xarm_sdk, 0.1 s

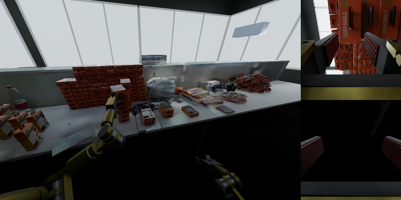R 560 -431 -223, 74 -2 -67, -2 -100 0, 83. L 680 257 305, 98 19 0, 0 0 -100, 40. Base. Head 0 26. Camera 52 1 593, 89 1 -45, 0 -100 -1
right.set_servo_cartesian([559.9, -431.4, -223.0, 180.0, -47.9, -1.3])
right.set_gripper_position(850)
left.set_servo_cartesian([680.3, 257.2, 304.9, -89.9, 0.0, -78.8])
left.set_gripper_position(413)
base.move(0.0, 0.0, 0.0)
head.move(0.0, 26.3)

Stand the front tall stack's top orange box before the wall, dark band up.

right.set_servo_cartesian([559.8, -431.5, -223.0, 180.0, -47.9, -1.4])
left.set_servo_cartesian([680.2, 257.1, 305.0, -89.9, 0.0, -78.8])
left.set_gripper_position(403)
base.move(1.9, -9.6, -0.6)
